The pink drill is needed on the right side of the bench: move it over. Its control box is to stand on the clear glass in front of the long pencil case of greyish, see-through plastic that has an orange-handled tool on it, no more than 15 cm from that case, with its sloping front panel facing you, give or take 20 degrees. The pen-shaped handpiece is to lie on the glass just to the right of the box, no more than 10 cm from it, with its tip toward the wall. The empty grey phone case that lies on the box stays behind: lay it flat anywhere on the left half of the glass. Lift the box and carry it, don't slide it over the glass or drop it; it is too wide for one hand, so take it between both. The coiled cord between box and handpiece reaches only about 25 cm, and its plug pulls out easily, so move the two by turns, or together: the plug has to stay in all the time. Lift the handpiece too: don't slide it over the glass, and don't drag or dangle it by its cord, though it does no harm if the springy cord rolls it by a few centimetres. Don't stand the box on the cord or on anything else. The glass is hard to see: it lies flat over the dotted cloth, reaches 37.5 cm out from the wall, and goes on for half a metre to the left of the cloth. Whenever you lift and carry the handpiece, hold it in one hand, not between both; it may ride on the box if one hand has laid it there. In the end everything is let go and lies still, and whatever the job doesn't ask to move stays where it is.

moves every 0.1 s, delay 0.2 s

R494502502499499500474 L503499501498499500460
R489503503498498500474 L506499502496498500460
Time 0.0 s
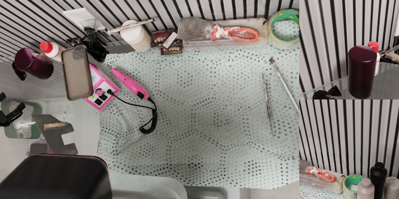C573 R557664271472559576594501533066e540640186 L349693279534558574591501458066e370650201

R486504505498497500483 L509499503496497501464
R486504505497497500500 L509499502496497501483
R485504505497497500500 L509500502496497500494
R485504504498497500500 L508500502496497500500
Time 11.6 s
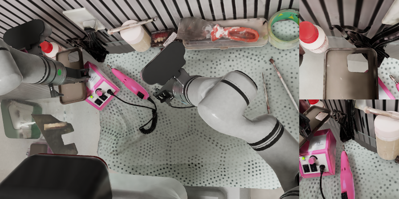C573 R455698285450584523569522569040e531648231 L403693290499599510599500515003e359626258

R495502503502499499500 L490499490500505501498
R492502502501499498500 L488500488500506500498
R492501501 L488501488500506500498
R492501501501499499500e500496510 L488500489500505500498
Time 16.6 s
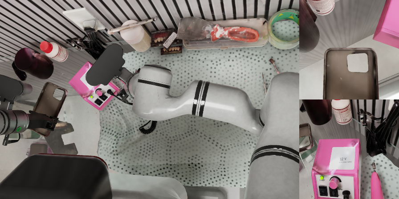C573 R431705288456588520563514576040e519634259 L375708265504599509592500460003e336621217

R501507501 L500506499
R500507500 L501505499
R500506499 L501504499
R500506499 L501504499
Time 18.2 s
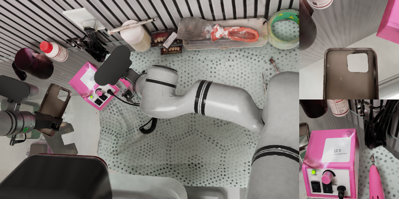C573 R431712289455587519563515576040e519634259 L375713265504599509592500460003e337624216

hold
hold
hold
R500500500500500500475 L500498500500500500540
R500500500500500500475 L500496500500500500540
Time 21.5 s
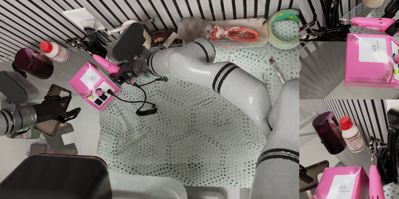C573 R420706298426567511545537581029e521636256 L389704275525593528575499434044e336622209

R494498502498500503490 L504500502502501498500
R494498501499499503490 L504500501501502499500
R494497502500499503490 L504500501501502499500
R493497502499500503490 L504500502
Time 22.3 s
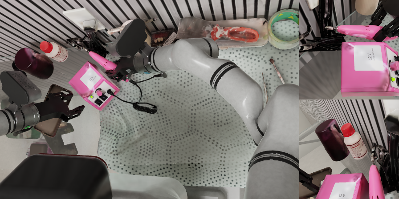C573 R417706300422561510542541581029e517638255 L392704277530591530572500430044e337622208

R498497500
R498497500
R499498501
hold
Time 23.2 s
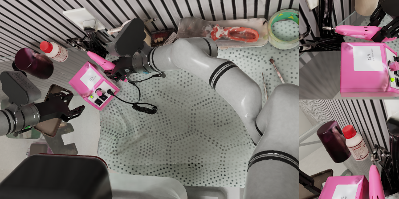C573 R417706300421561509541541581029e516638255 L392704277530591530572500430044e337623209

R487504503 L508508508
R490501499 L507504506
R493500496 L506500505
R495499494 L505498505
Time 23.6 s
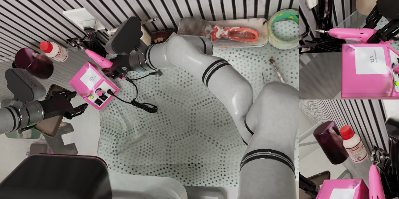C573 R414707302421561510541541581029e513638256 L394707279530591530572500430044e338625211

R495499493 L506497505
R496499492e505496503 L506496505
R495498490e505496504 L508495507
R495498491 L508495506
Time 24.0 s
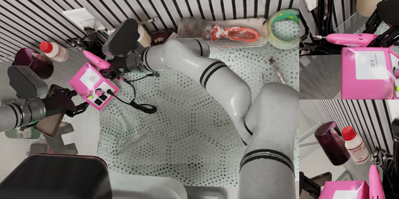C573 R413707301422561511543540581029e513638256 L395707280529591529572500431044e338626213

R495498490 L508495506
R494496490 L508493507
R494494490 L508491507
R494490490 L509485508503501498500
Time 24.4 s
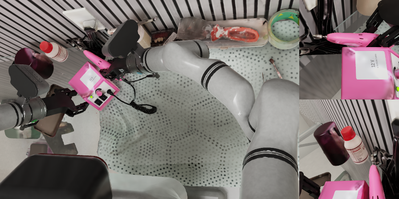C573 R413707301422561512543540581029e515637257 L395707280528592528572500431044e338626214

R493485490 L508480509503501498500
R493488491 L508483510503501498500
R493487491e505491507 L509483509503501498500
R493485490e506489509 L509480508503500498500
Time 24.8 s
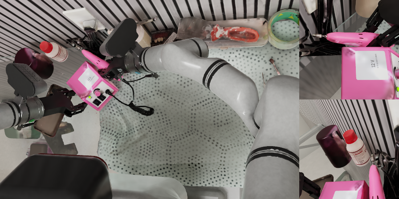C573 R413703301422561512543540581029e517635258 L395704280527592528572500430044e337624215

R493485491 L509481510504500498500
R493491491 L509488510503501498500
R493496490 L508492508503501497500
R493497490 L508493508503501497500e502504499
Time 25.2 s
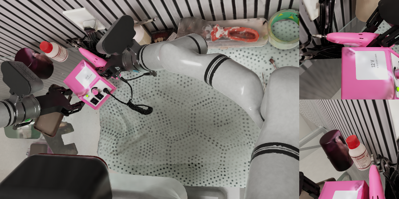C573 R413700301422562512543539581029e519632260 L395700280527592528572500430044e337623216

R493497490 L508493508503500497500e503505499
R493497490 L509494508503500498500
R493497490 L509494508503500498500
R493497490 L508493508503500498500
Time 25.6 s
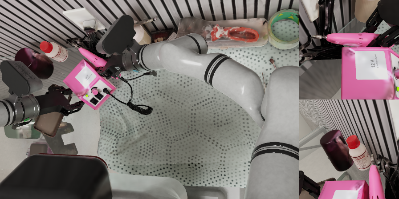C573 R413700301422562512543539581029e519632260 L395700280527592528572500430044e337623216

R493497490 L508493508503500497500
R493497490 L508493508503500497500
R493497490 L508494508503500498500
R493497490 L508494509503501498500
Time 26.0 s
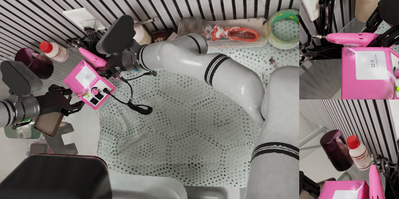C573 R413700301422562512543539581029e519632260 L395700280527592528572500430044e337623216

R493497490 L508494509503501498500
R493497490 L508493508503500498500
R493497490 L508493508503500497500
R493497490 L508493508503501498500
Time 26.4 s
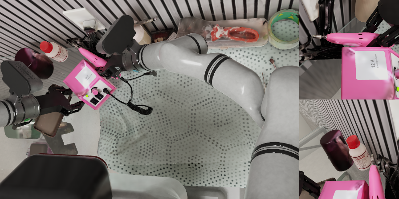C573 R413700301422562512543539581029e519632260 L395700280527592528572500430044e337623216

R493497490 L508494508503500498500
R493497490 L508494508503500498500
R493497490 L508494508503501497500
R493497490 L508494508503501497500
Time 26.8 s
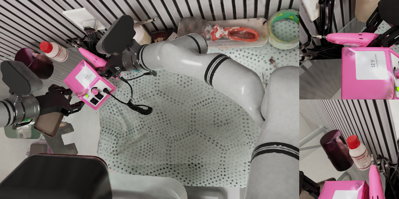C573 R413700301422562512543539581029e519632260 L395700280527592528572500430044e337623216

R493497490 L509493508503500497500
R492497490 L509493508503500498500
R492497490 L508493508503500498500
R493497490 L508493508503500498500
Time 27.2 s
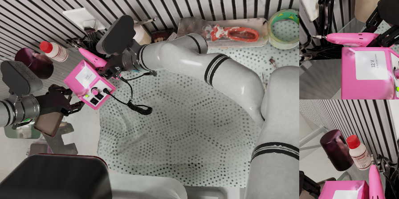C573 R413700301422562512543539581029e519632260 L395700280527592528572500430044e337623216

R493497490 L508494508503500498500
R493497490 L508494508503501498500
R498497487498499501490 L513494506503502497500
R503497485498501501490 L517494505503503497500
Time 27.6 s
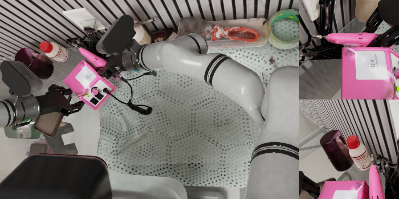C573 R413700301422562512543539581029e520632260 L395700280527592528572500430044e337624216

R507498484499502501490 L521493504503504497500
R508498485499501501490 L522492504503504498500
R508498485499501501490 L522492504503504497500
R507498486499502501490 L521493505503504497500
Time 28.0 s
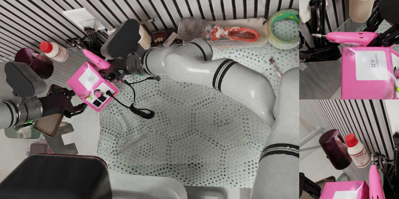C573 R417699299423562515546540579029e525631259 L398700278528592526569500428044e338625217

R507498486500502501490 L522493504503504497500
R508497486500502501490 L523492505503505497500
R509497486499501501490 L523492505503505497500
R508497486499501502490e514504488 L523492505503504497500
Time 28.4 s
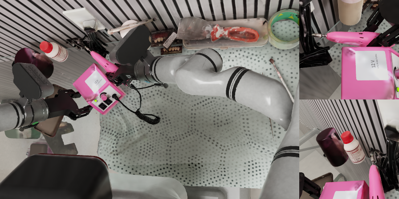C573 R422699296424562519551540577029e531630257 L402700276529593524565500424044e339626220

R508498486499502502490e513506486 L523493504503504497500
R505498487499502501490 L521493505503504497500
R505497488500502501490 L521492506504504497500
R506497488500502501490 L523492505504504496500e508510505
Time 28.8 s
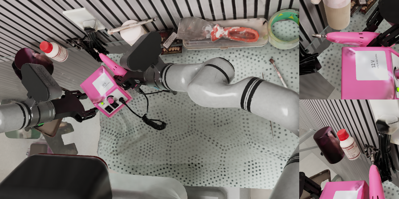C573 R428699294424562522554540574029e537631253 L407700275530593523561499421044e340628223

R508497487499502502490 L524492505503504496500
R508497488499502502490 L524492505503504496500
R508496489499503502490 L524492505503505497500
R504496489 L521493505503504497500
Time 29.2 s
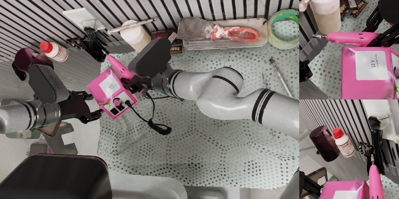C573 R433700292426562525557539572029e541632248 L412700274532592522557500418044e342630225

R504496490499502502490 L521493506503503497500
R505495490499502502490 L523492505503504496500
R507496489500503502490 L524492505503505496500
R507496489500503502490e507508478 L525493505502504497500
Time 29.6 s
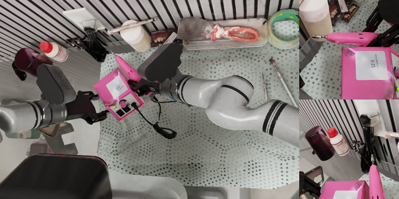C573 R438700291427562529561539569029e545634242 L416700274533592520554500416044e345632228

R507496489499503502490 L525493504502504497500
R502495491 L521492506503504496500
R502495491499502502490 L521492506503504496500
R505495491500502502490 L523493505502504496500
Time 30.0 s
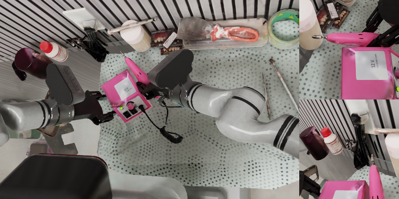C573 R444700289429562532564539566029e548635235 L420700273533592519549500413044e347633232

R507495491499503503490 L525493505502504496500
R507495491499503503490 L525492505502504496500e514509510
R506494492500503503490 L525492505503504497500e514509510
R502494493500502502490e502504484 L521493506503503497500
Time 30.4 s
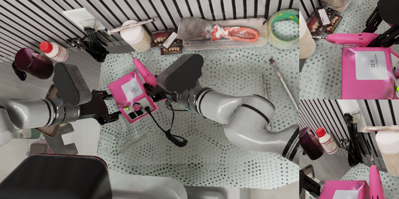C573 R449700287430562535567539563029e551635229 L425700273535592516544499410044e350634236

R502494493500502502490e501503484 L521493506502503496500
R503494492499503503490 L523493505502504496500
R506495492499503503490 L525493505502504496500
R506494493500503503490 L526492505502504497500
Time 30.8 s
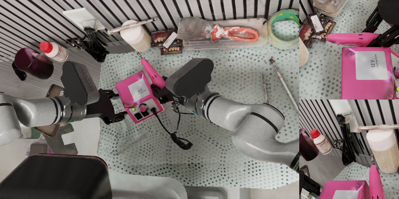C573 R454700286432562539570539560029e553635223 L429700273535592515541499409044e353636239

R506494493500503503490 L526492505502505497500
R501494494 L521493505503504496500
R501494495500502502490 L521493505502503496500
R503494494500503502490 L524493505502503496500
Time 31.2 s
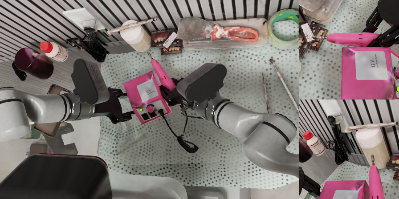C573 R460700286434562542573539557029e555634218 L434700274536592514536500407044e357637243

R506495494500503503490 L526492505502504496500
R506495494499503503490 L527492504502505496500
R507495494499504503490e502497484 L527492504502505496500
R501495494499502503490e500500487 L522492503501503496500
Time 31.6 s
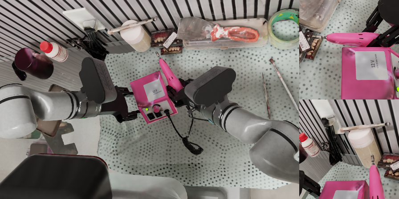C573 R465700285436562545575539553029e556632213 L439700274536592512532500405044e360637246

R501495494499502503490 L522493503501503496500
R503494495500503503490 L524493504502504496500e514505505
R506494495500504502490 L527492505502505496500e516504507
R506494496500503502490 L527492504501505496500
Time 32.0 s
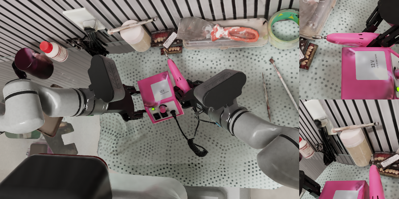C573 R470700284438562548578539549029e557631208 L443700275537592510527500404044e364637250

R506494496500503503490 L527492504501505496500
R507494496500504503490 L528492504501504495500
R507495496500504503490 L528491504501504495500
R507495496500504502490 L528491504501504495500
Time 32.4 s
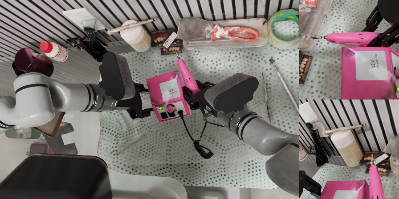C573 R475700284441562551580539545029e559628204 L448700276537593508522500402044e369638253

R508495497500504502490 L529491504502505496500
R508496497500503502490 L529491503502505496500
R507496497500503502490 L529492503501505495500
R507497496500504502490 L528492502501505495500
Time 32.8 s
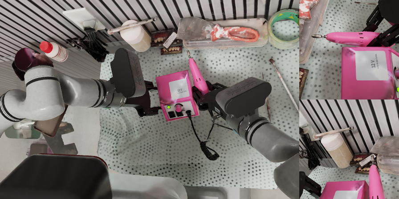C573 R481699283444562555583539541029e559626200 L454700277537593506516500401044e374637256

R506496497500504502490 L527491502501504495500
R505495498500503502490 L526491503501504495500
R503495498500502502490 L525492502500503495500
R502496499500502503490 L524492502500503496500
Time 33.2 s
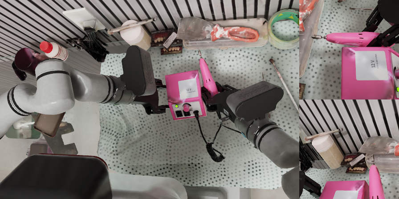C573 R487700283447562557585539536029e560623197 L459700278538592504511500401044e378636259

R500496498500502503490 L522492501501502496500
R500496498 L521491501501502495500
R499497498501501502490 L521492501501502495500
R499497499501501502490e498500495 L521492501501502495500
